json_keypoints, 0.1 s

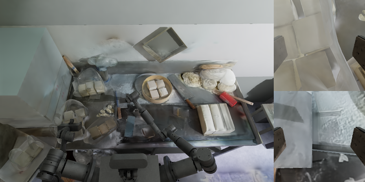R 611 29 93, 49 4 -87, 12 -99 2, 77. L 365 454 148, 54 2 -84, 2 -100 -1, 78. Camera -99 -24 1400, 52 -2 -85, -2 -100 1
{"right": {"points": [552.4, 24.5, 197.2, 605.3, 77.7, 91.6, 616.8, -19.0, 93.6]}, "left": {"points": [299.5, 451.5, 248.2, 366.1, 405.4, 147.0, 363.7, 503.2, 148.2]}}

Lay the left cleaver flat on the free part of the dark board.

{"right": {"points": [489.5, 81.5, 194.9, 546.8, 135.8, 92.1, 556.7, 38.3, 92.8]}, "left": {"points": [299.5, 451.6, 248.2, 366.0, 405.4, 147.0, 363.7, 503.2, 148.2]}}
